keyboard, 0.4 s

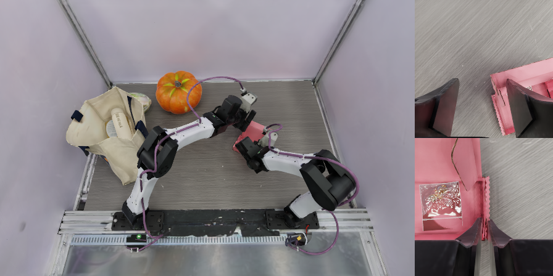R 219 932 443, 38 67 63, 86 -1 -51, 8. L 144 838 584, 61 52 60, 70 1 -72, 65. Camera 962, -2 87 50, 100 2 0

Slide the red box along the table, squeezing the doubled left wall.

R> x2 L> a1 f1 s2 x1
